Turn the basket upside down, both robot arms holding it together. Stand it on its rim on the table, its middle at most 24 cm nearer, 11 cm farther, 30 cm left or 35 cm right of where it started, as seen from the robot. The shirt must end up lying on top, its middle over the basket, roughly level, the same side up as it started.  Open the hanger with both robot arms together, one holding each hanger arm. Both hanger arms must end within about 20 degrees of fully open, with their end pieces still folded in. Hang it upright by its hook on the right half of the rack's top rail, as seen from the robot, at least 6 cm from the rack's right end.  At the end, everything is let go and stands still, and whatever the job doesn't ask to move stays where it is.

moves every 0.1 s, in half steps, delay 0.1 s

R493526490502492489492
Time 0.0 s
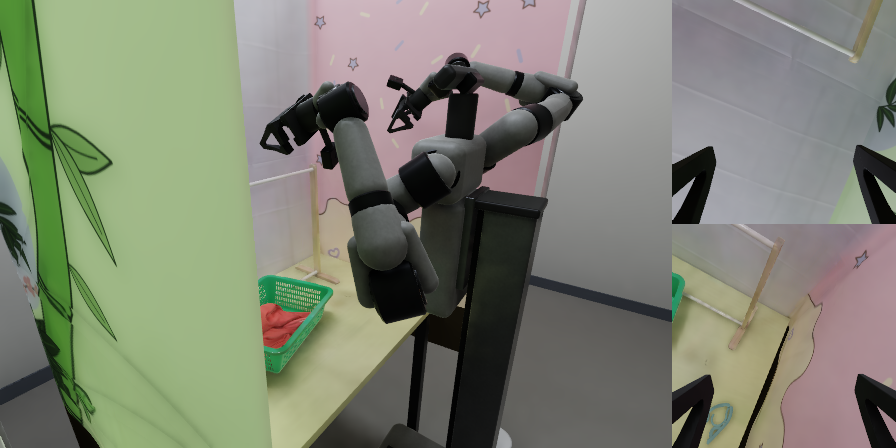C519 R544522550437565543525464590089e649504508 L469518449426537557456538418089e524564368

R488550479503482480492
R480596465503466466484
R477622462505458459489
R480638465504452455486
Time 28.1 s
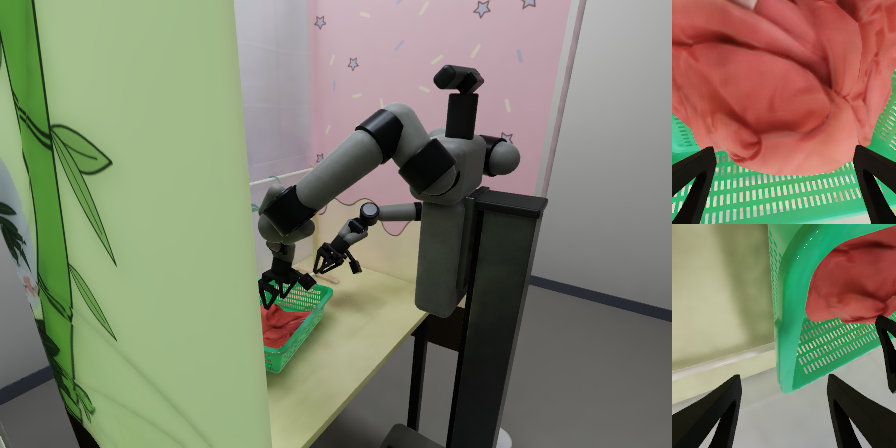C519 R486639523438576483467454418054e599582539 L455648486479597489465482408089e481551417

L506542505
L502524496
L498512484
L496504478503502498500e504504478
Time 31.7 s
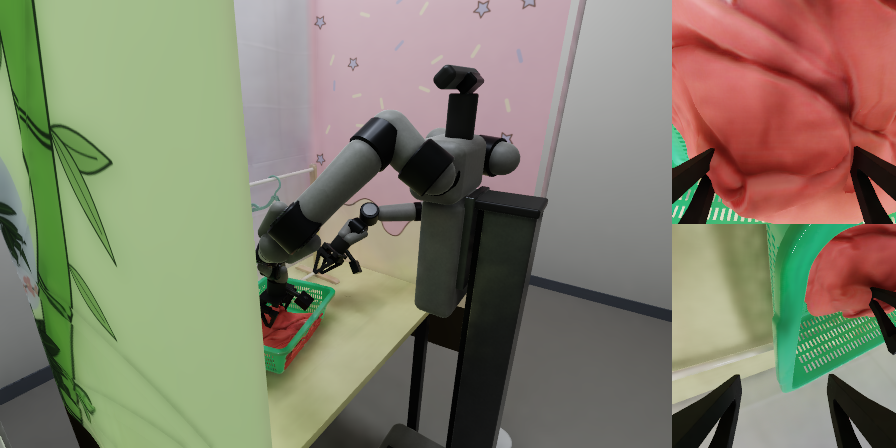C519 R486639523438576483467454418054e599582539 L459654482492599508463505407082e483552409

L462346505503498508490
L459338505501498509490e497424458
L466344487501500509490e505428452
L470352475501502509490
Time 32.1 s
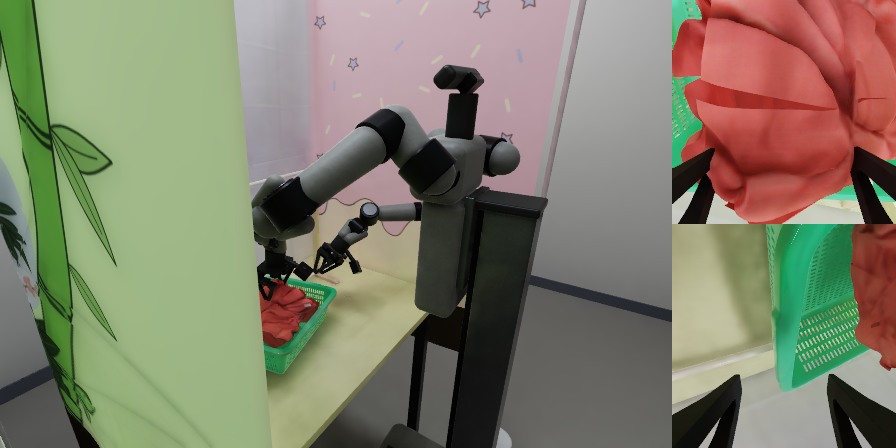C519 R486639523438576483467454418054e599582539 L456627483490599510464506407082e483539401

L466392426496504508490
L454418395498504511490
L453450374498504511490
L454468365497506512490
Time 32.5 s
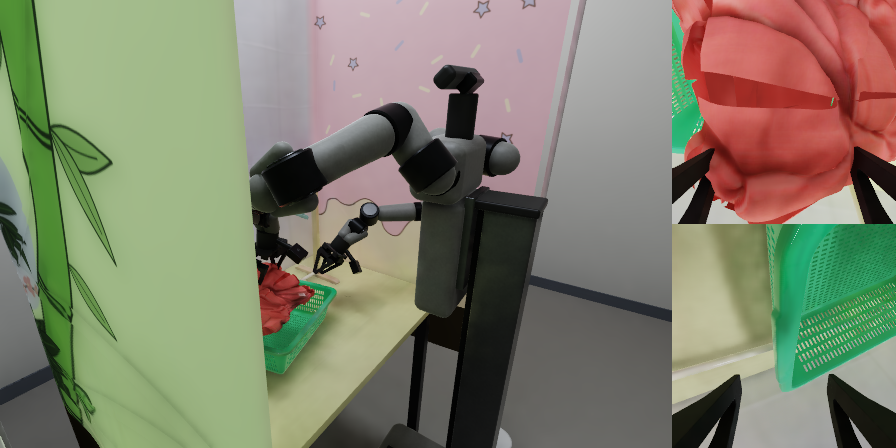C519 R486639523438576483467454418054e599582539 L453614465489599508460503408082e488526390

L459476369498508511490e545448443
L464480368497508510490e545450450
L464484363496508508490
L466484361494508509490
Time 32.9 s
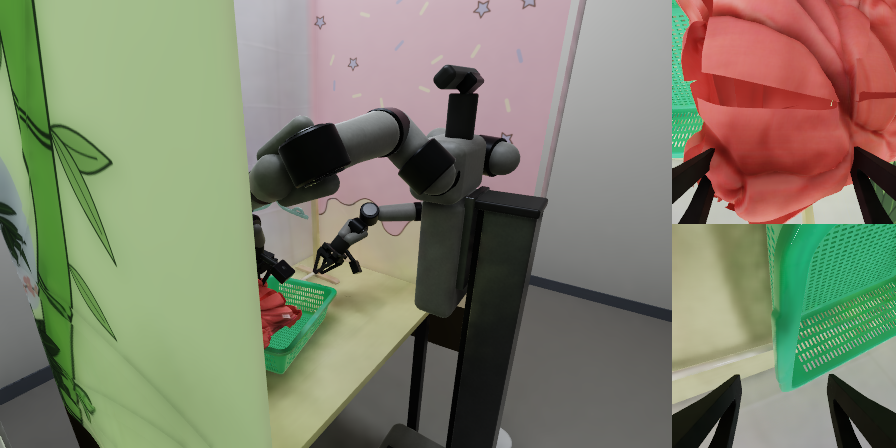C519 R486639523438576483467454418054e599582539 L449613439486599508454501411082e496516381

L462482367495508511490
L461482368495508511490
L461506382497506510490
L461530395497504510490
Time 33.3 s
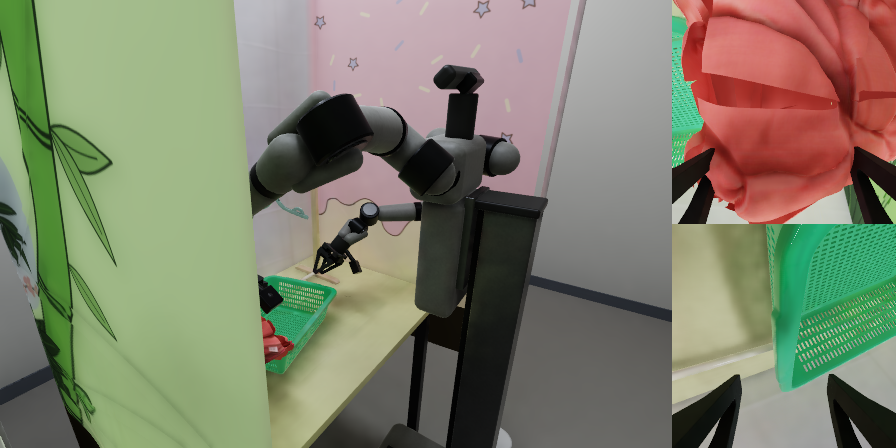C519 R486639523438576483467454418054e599582539 L445615413484599506448497414082e501511378

L471562437499504508490
L481580474500502507490
L484590505504502505490
L482592513
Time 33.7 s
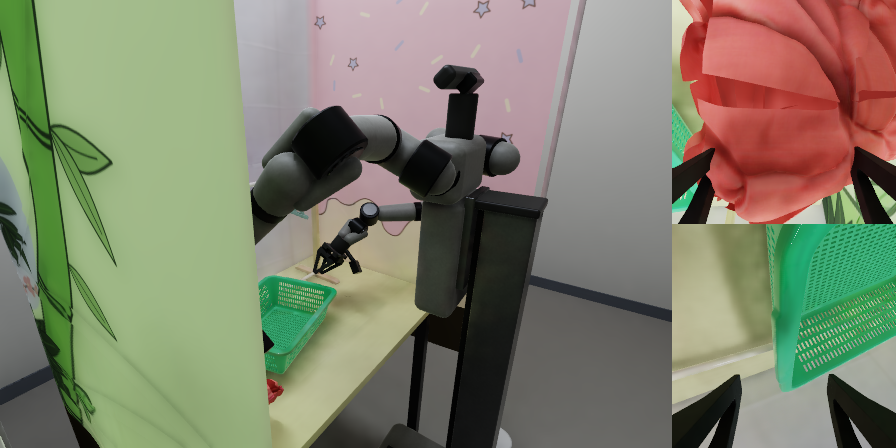C519 R486639523438576483467454418054e599582539 L444632403483598505448495415082e499517378

L483584507
L481572509503502508490
L490550503501502509490
L492530496501500509490
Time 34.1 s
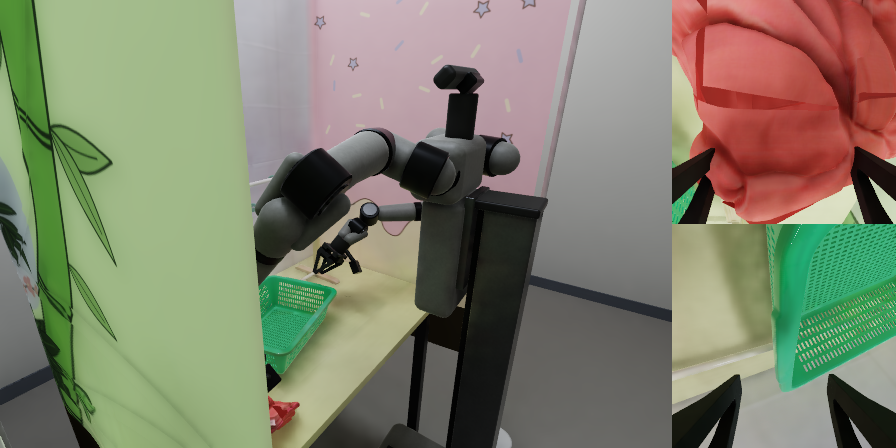C519 R486639523438576483467454418054e599582539 L447650403484599506447497415082e495529379

L494520492500500507490
L491520491499500506490
L486516495e501520492
L482512506502500506490e501520492
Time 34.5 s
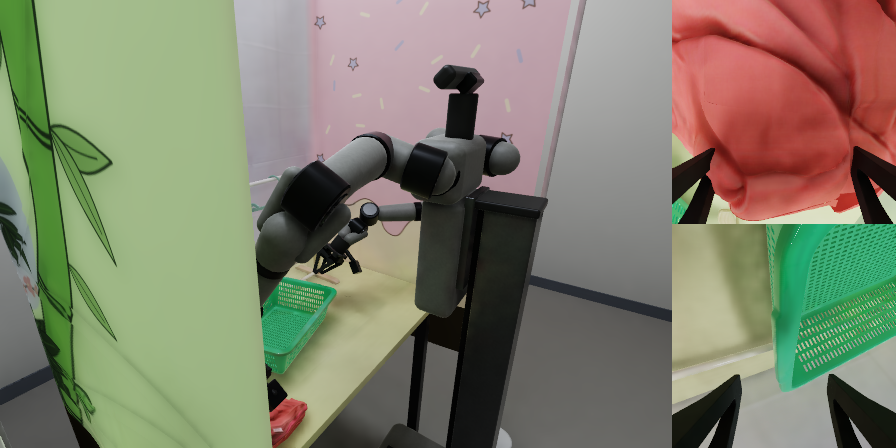C519 R486639523438576483467454418054e599582539 L449656400484598506448496415082e495533379

L482500506499502506490
L486494495
L477486499499500506490
L477486499499500506490
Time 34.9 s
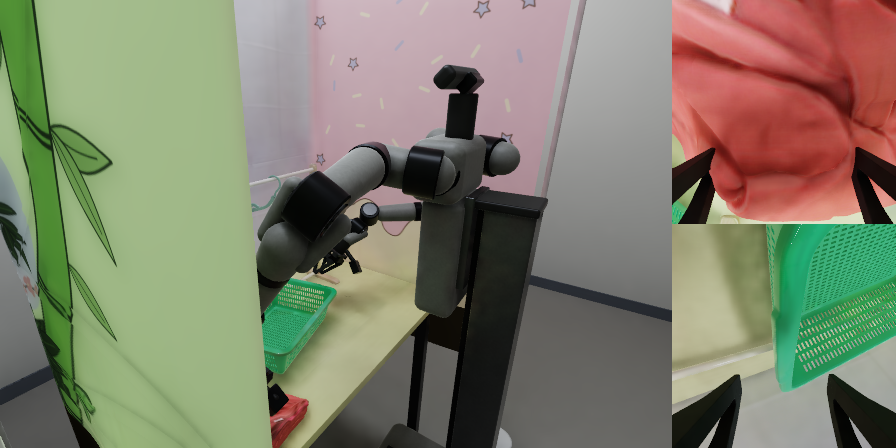C519 R486639523438576483467454418054e599582539 L449658401483598507447497415082e495536378

L477486499499500506490
L478486501499500506490
L480488500
L483490500
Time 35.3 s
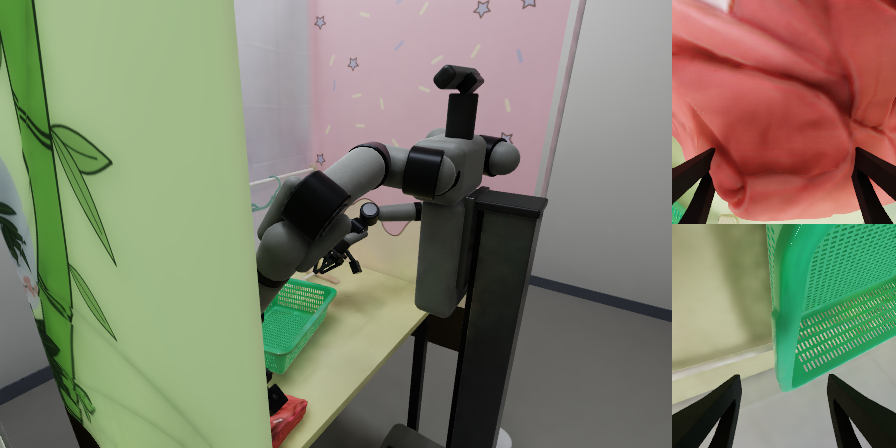C519 R486639523438576483467454418054e599582539 L448657401483598506447496415082e495536378

L488494501
L492496503
L494496502
L497498502
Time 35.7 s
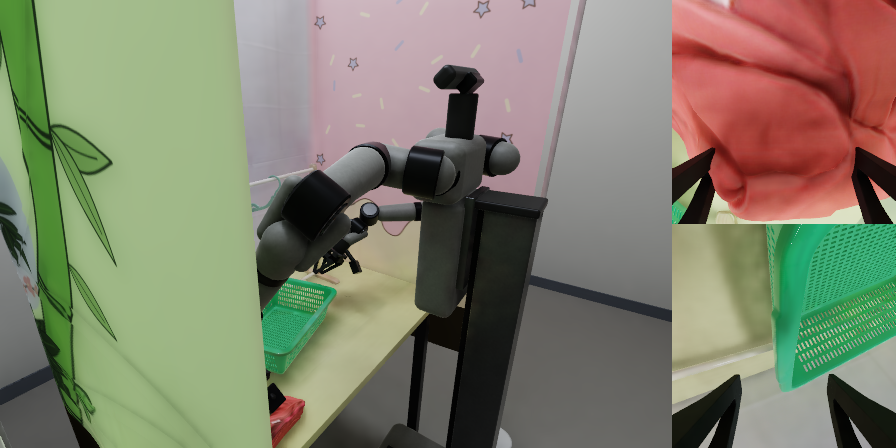C519 R486639523438576483467454418054e599582539 L447657401482598507447496415082e495535378

hold
hold
hold
L500500500500500500514
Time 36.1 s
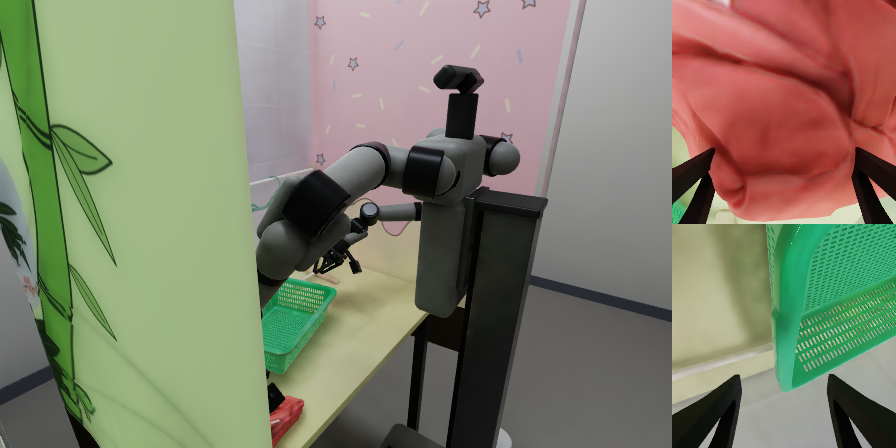C519 R486639523438576483467454418054e599582539 L447656401482598507447496415082e495535378

L500500500500500500509
L500500500500500500507
hold
hold
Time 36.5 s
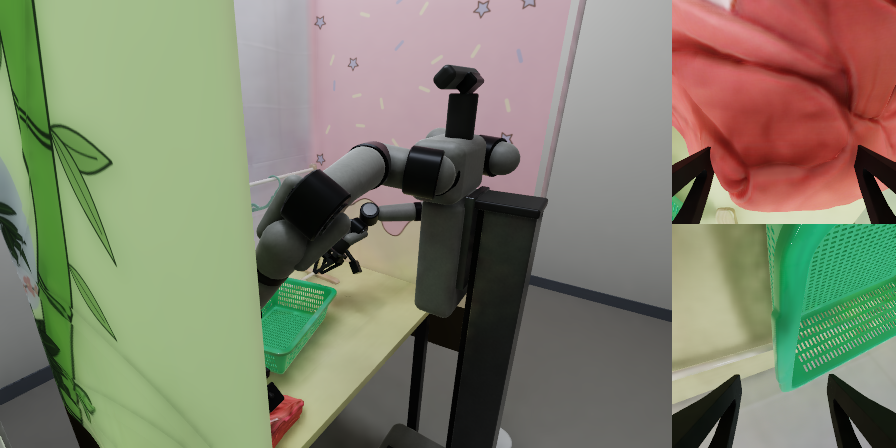C519 R486639523438576483467454418054e599582539 L447656401481598507447496415089e495534378

hold
L506480498
L510458497
L514420495
L517396493
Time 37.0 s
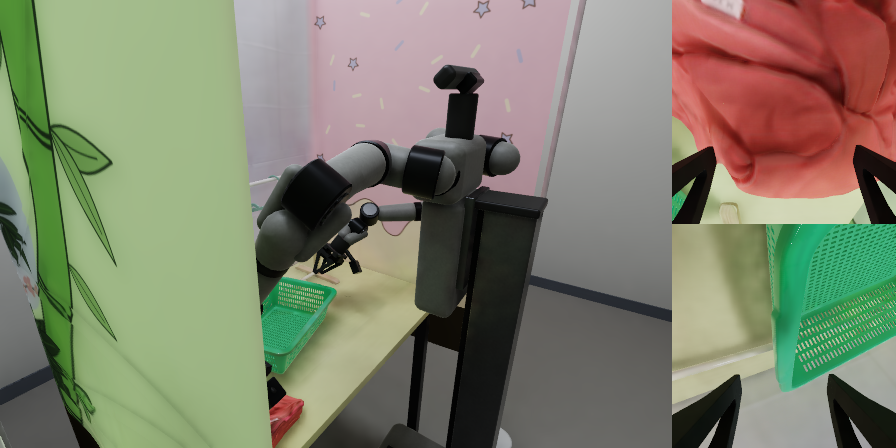C519 R486639523438576483467454418054e599582539 L449649401483598506447496415089e496528378

L512424551525488507476
L506464610550478511476
L522498650563476509477
L532506657565478505492
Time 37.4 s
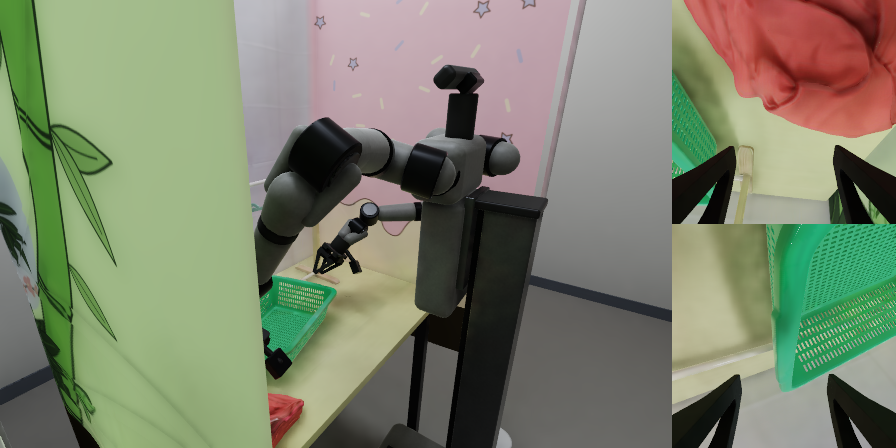C519 R486639523438576483467454418054e599582539 L451638416473592527457514411060e498519377

L519502625552482504495
L518502593540486503500
L514504547521492502500
L512504521509498499500
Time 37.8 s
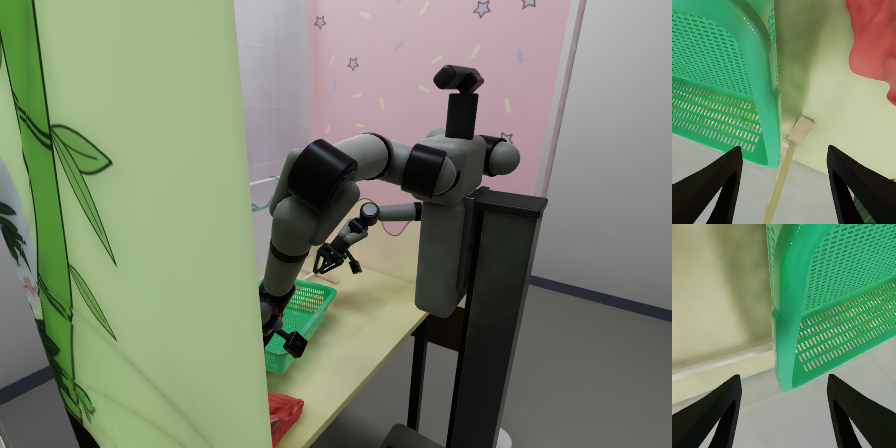C519 R486639523438576483467454418054e599582539 L453639435466581548465536414054e497525377

L505500506
L504500505
L504500505
L504500505
hold
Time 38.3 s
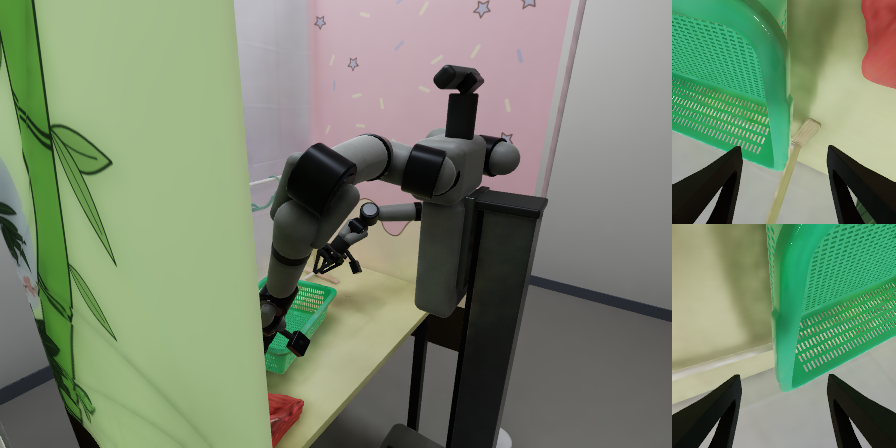C519 R486639523438576483467454418054e599582539 L453639435467581548465537414054e497526377

hold
hold
R499508496 L499508508
R496518491 L496518515
R489530485500500500494 L490530524502500499494
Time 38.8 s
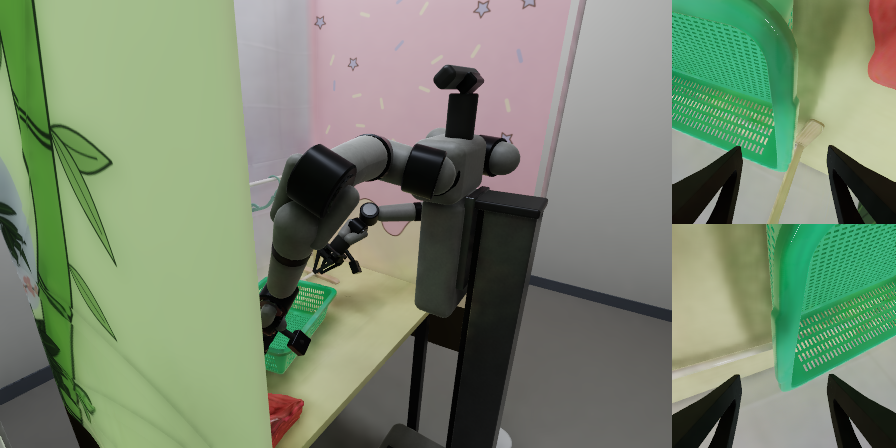C519 R485639522437576483467454417054e598583538 L454640438468580551465539415054e497529377

R487542485500500497494 L483538525500500500494
R482540489500500497491 L485540521497500500491
R477530489500500500495 L491540519496502498495
R481522494 L491532511
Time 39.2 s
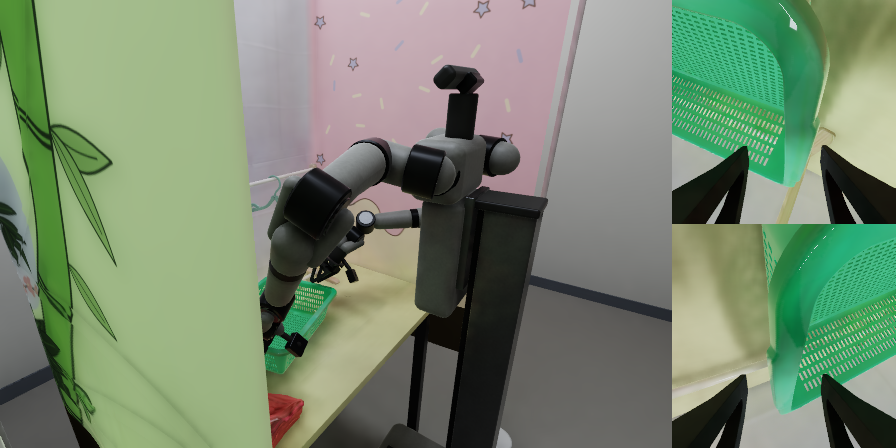C519 R482647519438577483467455417043e595586536 L451646443467579551465541415043e495536378

R483514497 L490524507
R490508503500500500494e489494505 L497514502497500500494
R494502502500500500494e493492507 L498508497496500501494
R498498504500500500489 L498504494496500501489
